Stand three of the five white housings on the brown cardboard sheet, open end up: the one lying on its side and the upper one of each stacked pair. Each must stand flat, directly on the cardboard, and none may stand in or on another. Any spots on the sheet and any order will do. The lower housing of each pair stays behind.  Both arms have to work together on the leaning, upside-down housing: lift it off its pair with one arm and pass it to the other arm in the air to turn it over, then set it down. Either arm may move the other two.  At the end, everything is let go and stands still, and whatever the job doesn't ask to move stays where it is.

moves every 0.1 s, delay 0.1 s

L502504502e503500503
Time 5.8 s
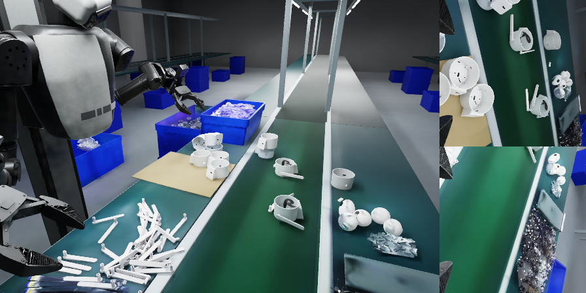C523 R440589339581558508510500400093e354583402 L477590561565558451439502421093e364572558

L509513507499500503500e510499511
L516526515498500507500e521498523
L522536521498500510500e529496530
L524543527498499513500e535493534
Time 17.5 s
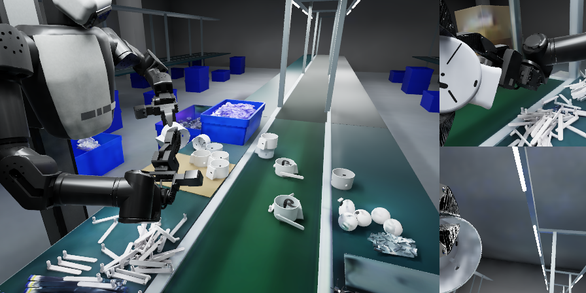C523 R465574466514452587522587544008e387576392 L460585468524530408500595531082e406536598

R500500500501500500493
R500500500500500500493
hold
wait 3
L500500500500500500514
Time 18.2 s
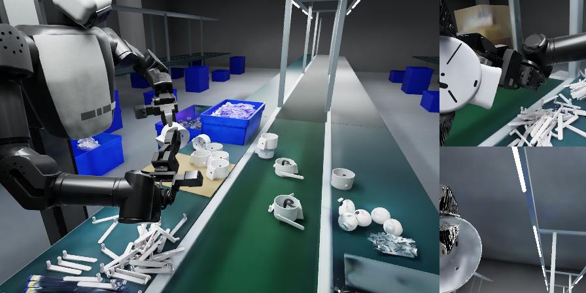C523 R465574466514452587522587545008e387576392 L460585468524530408500595531082e406536598

L500500500500500500512
L500500500500500500510
L500500500500500500506
hold
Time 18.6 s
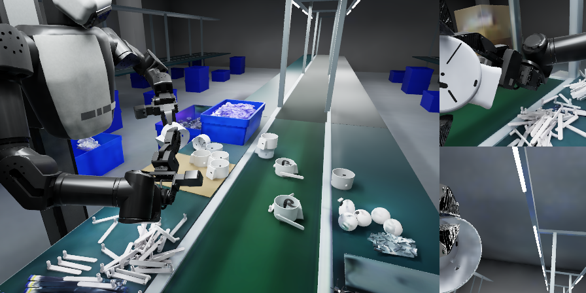C523 R465574466514452587522587545008e387576392 L460585468524530408500595531093e406536598

hold
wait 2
L499499503
L497499506
L495499506
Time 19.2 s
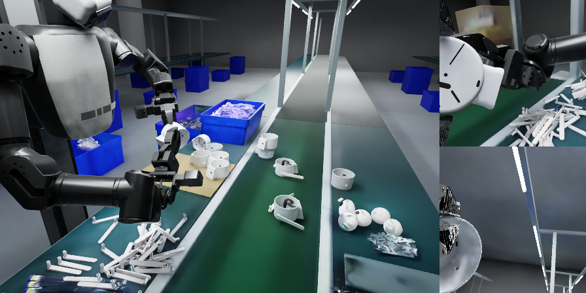C523 R465574466514452587522587545008e387576392 L460585469524530408501595531093e405536599

L495498505
L496498505
L496499504
L496499504
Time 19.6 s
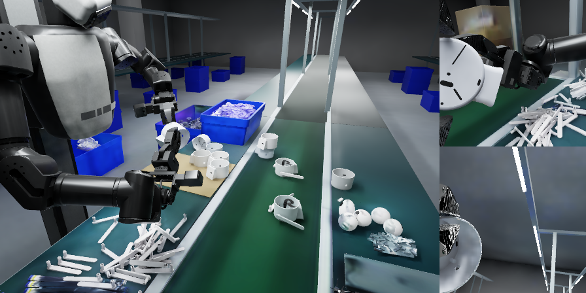C523 R465574466514452587522587545008e387576392 L459584471524530408501595531093e402534599

L496498504
L497498503
L497499503
L496499503
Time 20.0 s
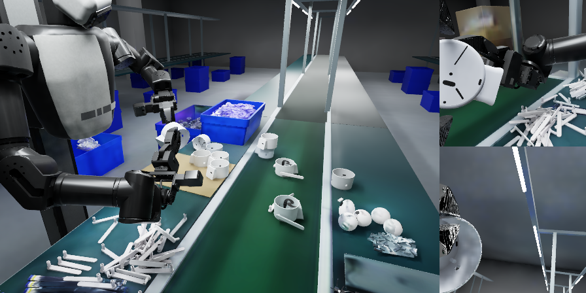C523 R465574466514452587522587545008e387576392 L458584472524530408501595531093e400534600

L496499503
L496499503
L497499503
L497498504
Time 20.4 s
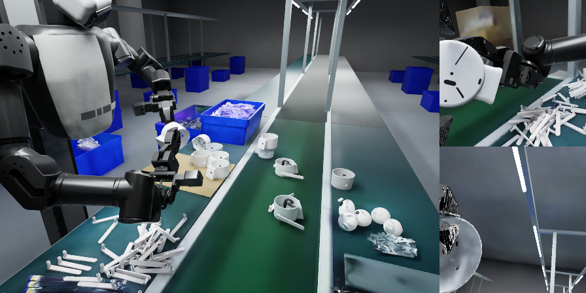C523 R465574466514452587522587545008e387576392 L458583474524530408501595531093e398534600

L497498504
L497499503
L497500501
L498500500
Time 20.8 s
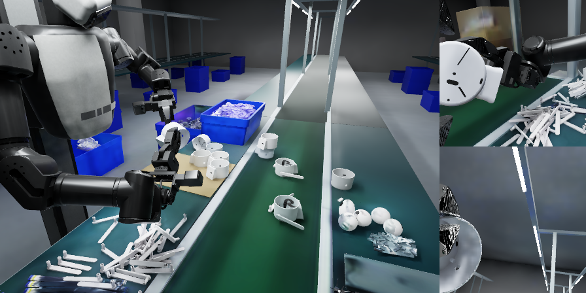C523 R465574466514452587522587545008e387576392 L457583475524530408501595531093e395533600

L498500499
L498500499
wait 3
L506499503498497500500e496502499
L525498512495489500500e487506498
L550500527492479500500e477512495
L569503547489469500500e468518490
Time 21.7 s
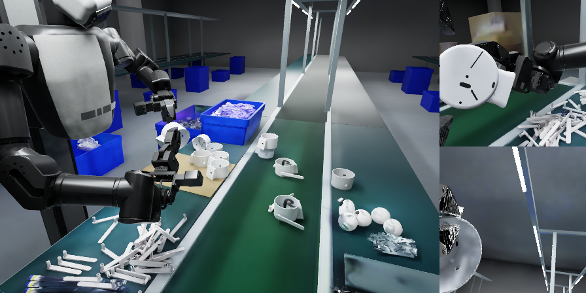C523 R465574466514452587522587545008e387576392 L464582478534525409498597526093e391535599

L577507571487461500500e461522485
L573515595486456499500e456525479
L558527615488452498500e454527473
L535539628490450499500e454528467
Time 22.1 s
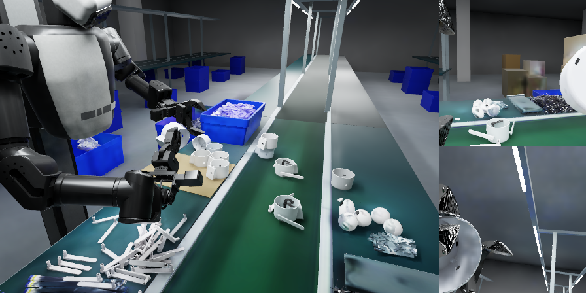C523 R465574466514452587522587545008e387576392 L493585511580508440492600504093e376544592

L506548629493451499500e456527462
L480555621496454501500e461525458
L458558603498459503500e466521457
L447554581501464504500e472518459
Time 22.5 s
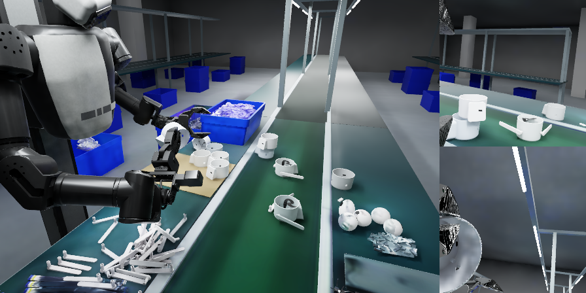C523 R465574466514452587522587545008e387576392 L493603563600504504497600491093e359554577

L445547558502471504500e479514464
L454535535501479504500e486510472
L471522519501488503500e492506483
L490508505500496501500e498503493
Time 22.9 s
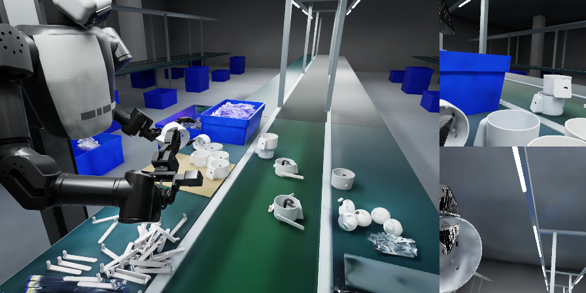C523 R465574466514452587522587545008e387576392 L473620585591508541495600492093e351559564

L499502501
hold
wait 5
R500503505498500499494e501500501
R499512519492498496494e505498501
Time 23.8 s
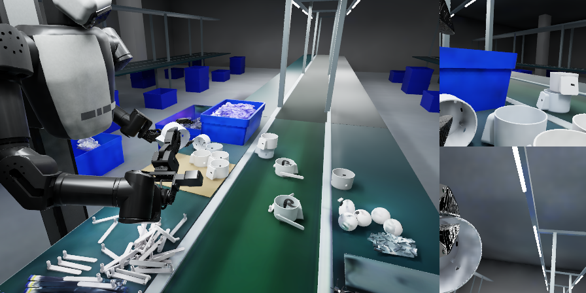C523 R465574466514452587522587544008e388576392 L471621585590508543494600492093e350559563

R497525536484495492494e512496501
R495537548476493487494e518493502
R494546552471491481494e522491502
R494553551468490476494e525488502
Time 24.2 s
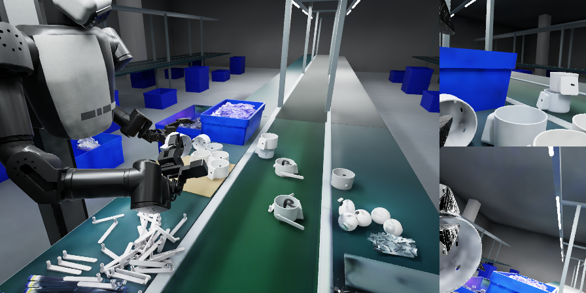C523 R464588481503477597533592521008e393574392 L471621585590508543495600492093e350559563

R496557545467489471494e527486502
R497557537468487467494e527485502
R501553528470486464494e527483501
R504546521473485462494e525482500
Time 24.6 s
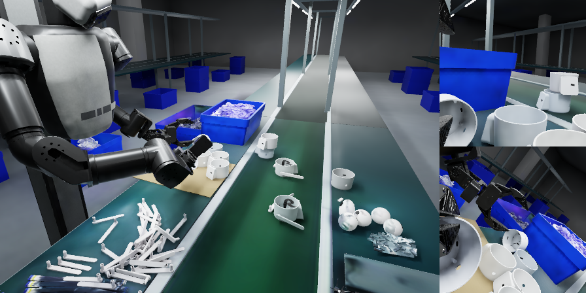C523 R464616498490533594576564486007e404568393 L471621585590508543495600492093e350559563

R505537516477485462494e522482500
R503528513482484465494e520483500
R500520511486484470494e518484500
R498515508490485475494e514486500
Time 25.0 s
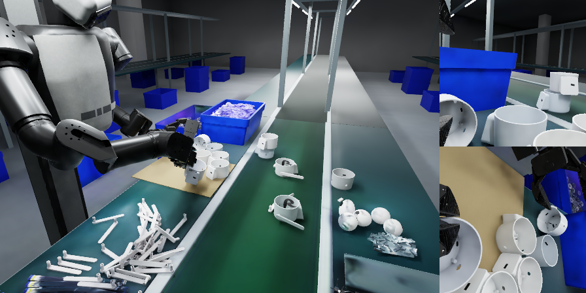C523 R467628503496559581598519491007e411562393 L471621585590508543495600492093e350559563

R497510506493488482494e510489500
R497506503496493490494e506493500
R498501502499497496494e503497500
hold
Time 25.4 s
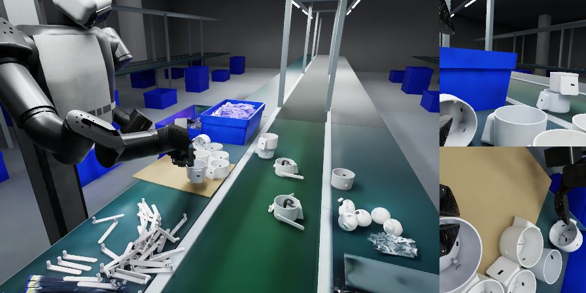C523 R466632505499566575600497504007e415559393 L471621585590508543495600492093e350559563

hold
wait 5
R500514500
R499528499499501500494
R497527498
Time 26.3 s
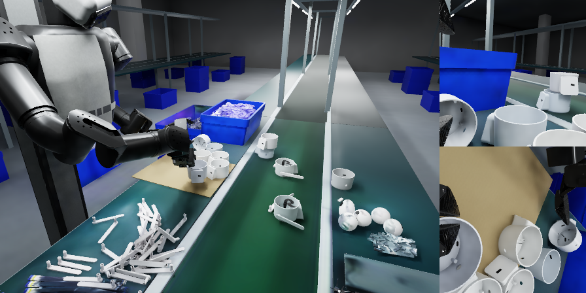C523 R467636505500566575600495504007e415559394 L471621585590508543495600492093e350559563

R496515500
R499504501501500500528
R499502500500500500528
R499502500500500501523
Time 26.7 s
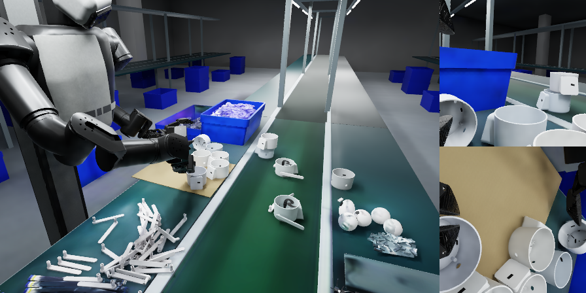C523 R466639505500566575600496504018e414561396 L471621585590508543495600492093e350559563

R499502500500500501509
hold
hold
hold
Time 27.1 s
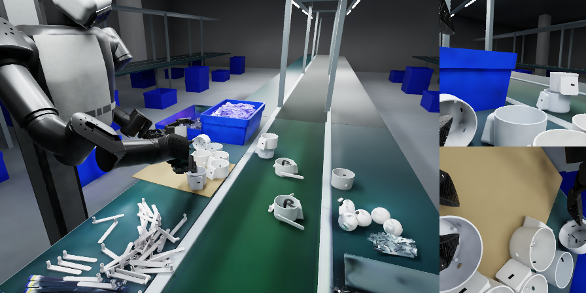C523 R466640505500566575600496504032e414561396 L471621585590509543495600492093e350559563

hold
R500484500
R500468500
R504457485
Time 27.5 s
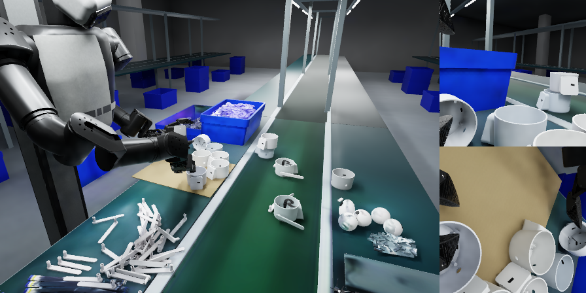C523 R464635505498566575600498504032e414559392 L471621585590509543495600492093e350559563

R505457469
R505460460
R503458463
R503458464
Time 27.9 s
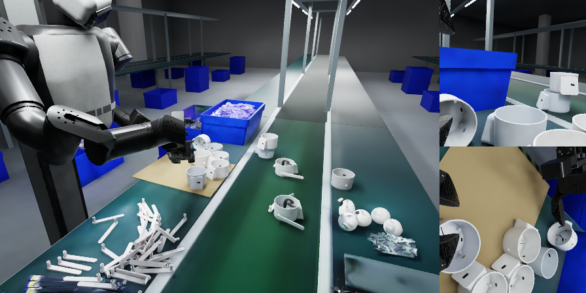C523 R465621494498566575600498504032e413553381 L471621585590509543495600492093e350559563

R503459463
R503458463
R503458463
R504475478
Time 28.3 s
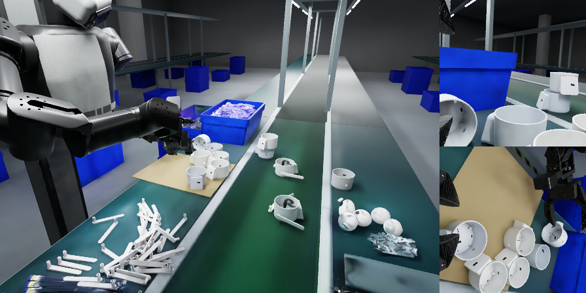C523 R465604479498566575600498504032e409544369 L471621585590509543495600492093e350559563

R504491493
hold
hold
hold
L499506501500500499460
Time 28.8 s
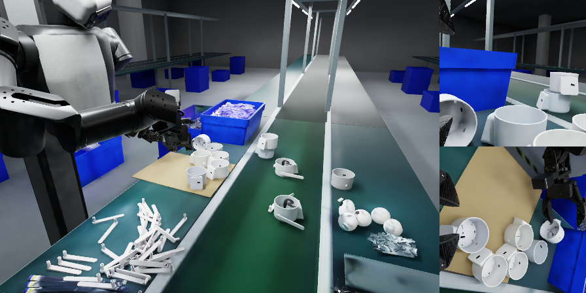C523 R466600475499566575600496504032e408541366 L471621585590509543495600492093e350560563

L499512501501500499460
L499516500501501500460
L500512499500501500464e511502511
L501512502500500500479e512501513
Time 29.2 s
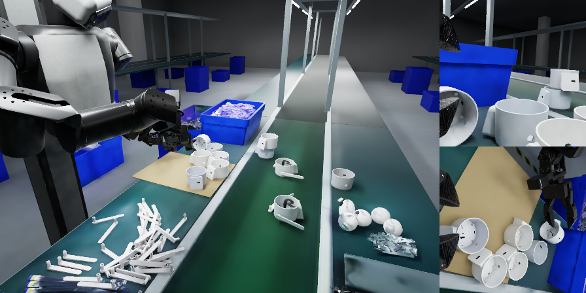C523 R466600475499566575600497504032e408541366 L471626586590508543496600492046e353562563

L504512502501501500488
L502511503
L504508506
L507506509
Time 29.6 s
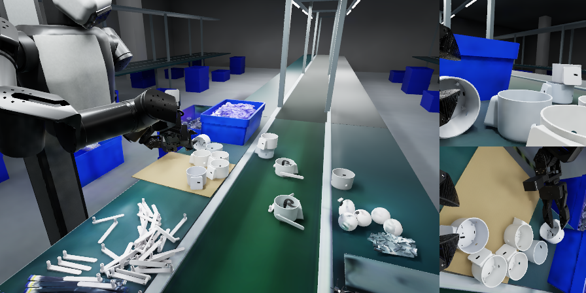C523 R466600475499566575600497504032e408541366 L472630587590507543495600492035e356563565

L507504509e511501510
L508502511e511500511
L510501510
L510501512
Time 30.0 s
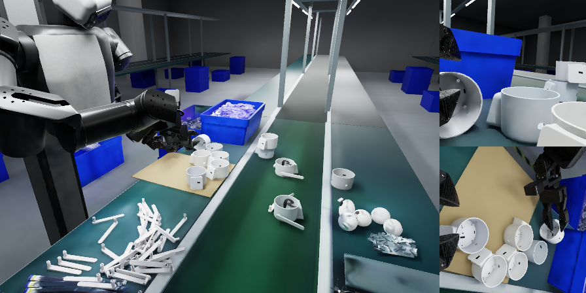C523 R466600475499566575600497504032e408541366 L474632591590507543495600492035e360563568

L509500512
L507499510
L506499509
L504500506500500500466
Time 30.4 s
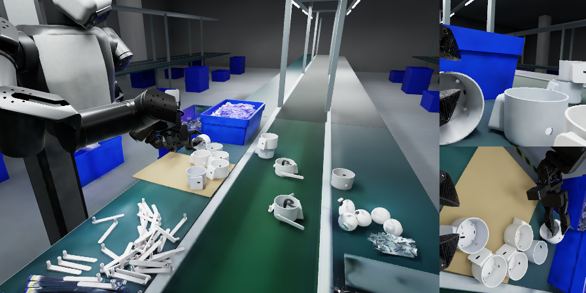C523 R466600475499566575600497504032e408541366 L478632595590507543495600492035e362564570

L502499503500500500466
L501499501500501500476
L501499501501501500495
hold
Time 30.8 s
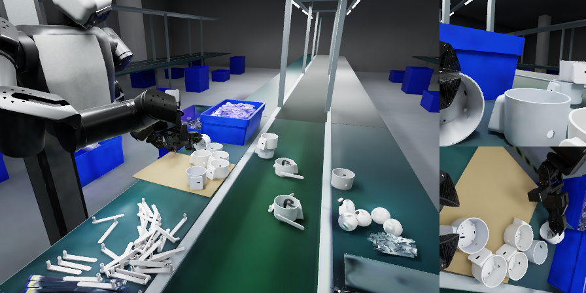C523 R466600475499566575600497504032e408541366 L478632595590508542495600492005e363564570

hold
hold
L500494501
L500488501
L500474500
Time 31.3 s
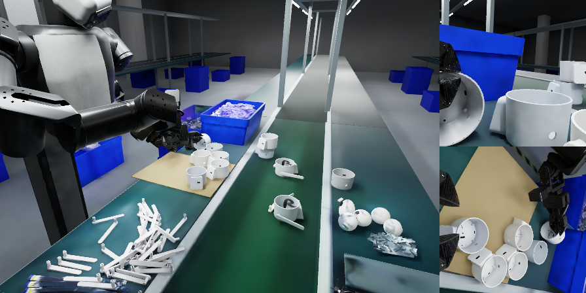C523 R466600475499566575600497504032e408541366 L478631595590508542495600493005e362563571

L500464500
L500460499
L500460499
L500476499
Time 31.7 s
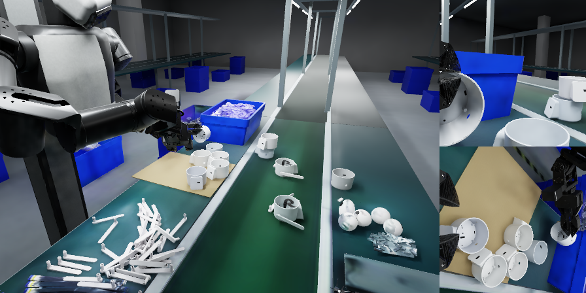C523 R466600475499566575600497504032e408541366 L478617595590508542495600493005e357557574

L500491500
hold
hold
hold
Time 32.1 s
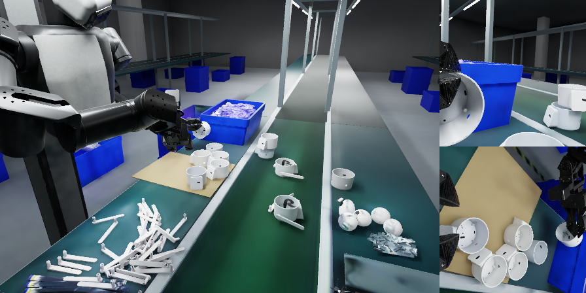C523 R466600475499566575600497504032e408541366 L478613595590507542495600493005e355553575

hold
L496499495493500503497
L492499491486500507497
L495496493491500504497
L495496493491500504497
L492500490485499507497
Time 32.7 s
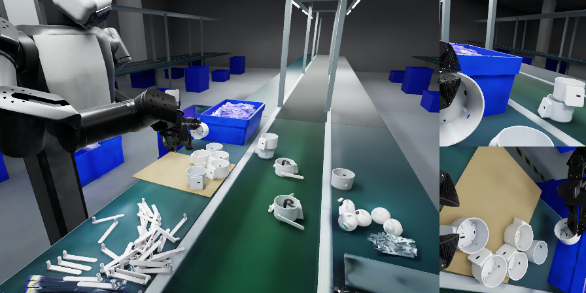C523 R466600475499566575600497504032e408541366 L476614592589522540487596476005e351548576

L491496489484500507497
L492496490484500507497
L491498491484499507497
L492497490484499507497
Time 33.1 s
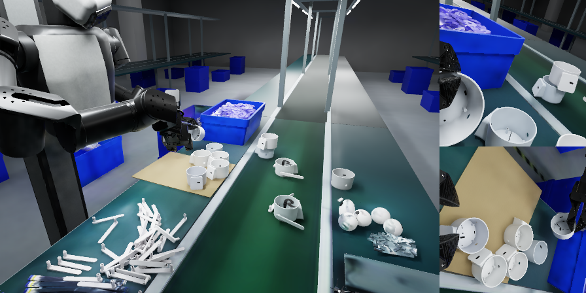C523 R466600475499566575600497504032e408541366 L472614587585542533476585453005e346541576

L492499490484500507497
L493499491485500506497
L492501492485499507497
L492502491485499507497e498488504
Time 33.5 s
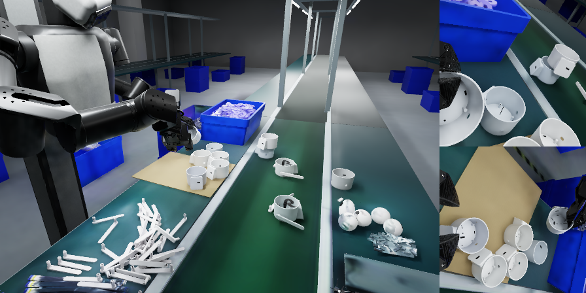C523 R466600475499566575600497504032e408541366 L468616582579558520467567434004e343536575

L496499496491500503497e501489506
L496501497492500504497
L493506492487500507497
L495502496491500504497
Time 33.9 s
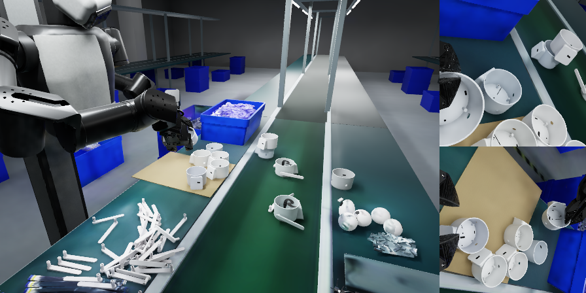C523 R466600475499566575600497504032e408541366 L466617579574566511463554424004e343534576

L496502498492499503497
L492507493488499506497e503495505
L495505496491499505497e504495507
L495506497492500505497
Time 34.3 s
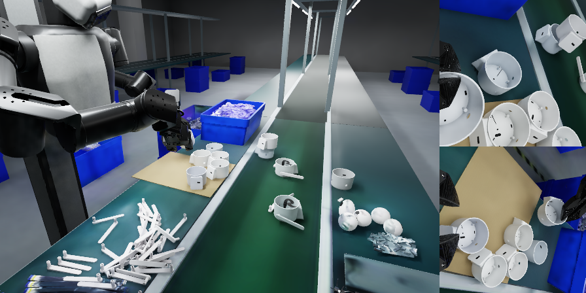C523 R466600475499566575600497504032e408541366 L463619576569572500460538416004e343533577

L494509494489500506497
L495508497490499505497
L497508497490499504497
L496510495489499504497
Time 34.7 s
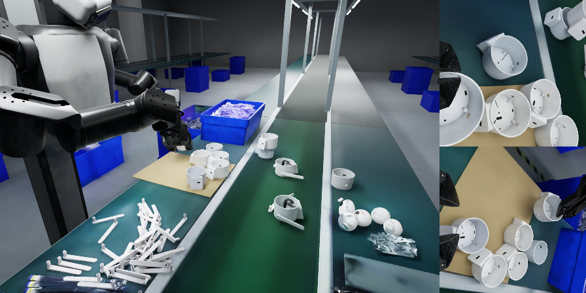C523 R466600475499566575600497504032e408541366 L460623573563577487458520411004e345533579

L497510495490499504497
L498511495490500505497e509503507
L498512496490500505497e510504508
L498513498491499504497
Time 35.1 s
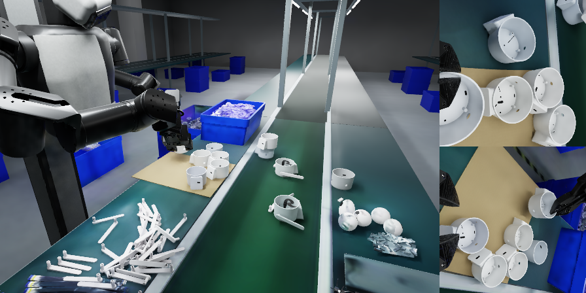C523 R466600475499566575600497504032e408541366 L458627570558578477458504410004e347534580

L499510499493499503497
L499511498497500501497
L499513497
L498514495
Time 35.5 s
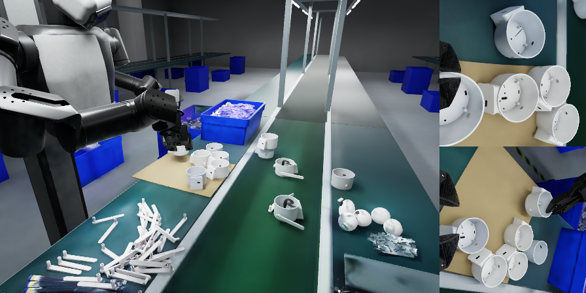C523 R466600475499566575600497504032e408541366 L457631570555578472458497409004e349537581

L500514497
L501515499
L501512499
L501509499
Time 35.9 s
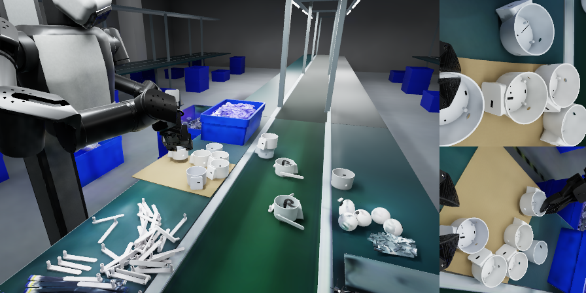C523 R466600475499566575600497504032e408541366 L457637569555578471458496409004e350539581

L501506499
L501504499499500500531
L501502499499500500531
L501500499500500500524
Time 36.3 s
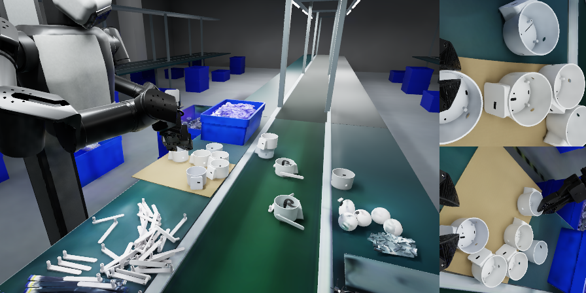C523 R466600475499566575600497504032e408541366 L457639569555578471458496409017e351540581

L501500499500500500510
hold
hold
hold
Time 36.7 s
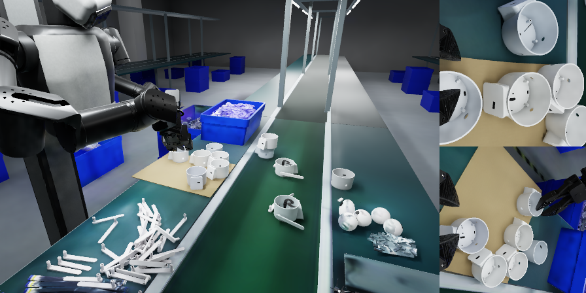C523 R466600475499566575600497504032e408541366 L457639569555578471458496409034e351540581

hold
L500484500
L500468500
L513456498
L524453496
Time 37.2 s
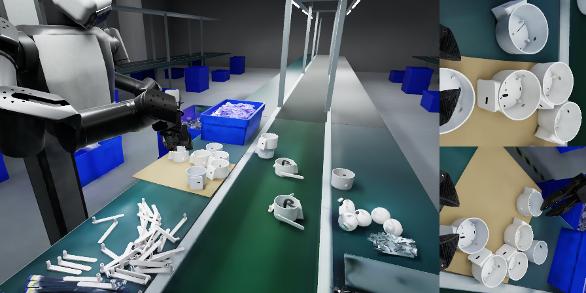C523 R466600475499566575600497504032e408541366 L458631568554578470458495409034e350537582

L532449493
L533449493
L522468497
L510487501
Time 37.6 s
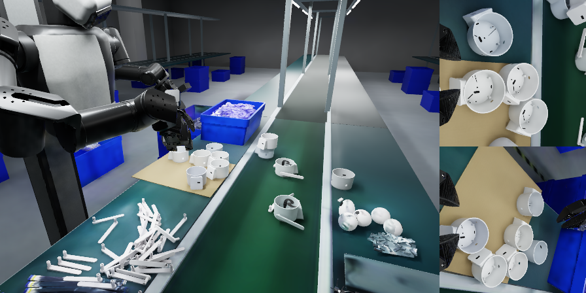C523 R466600475499566575600497504032e408541366 L468613565554579470458495409034e355536586

L500499502
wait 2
L502500502500499499500e500502499
L510502505500497498500e503507498
L521503509499494496500e508515498
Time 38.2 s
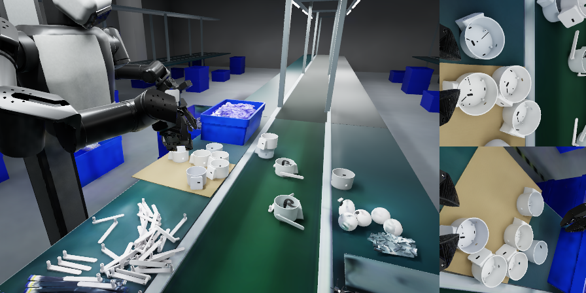C523 R466600475499566575600497504032e408541366 L470612566556578472459496409034e356538586

L530505512498491495500e512522496
L538506515498488493500e516528495
L544507516498486492500e521532493
L549509516497485492500e527535491
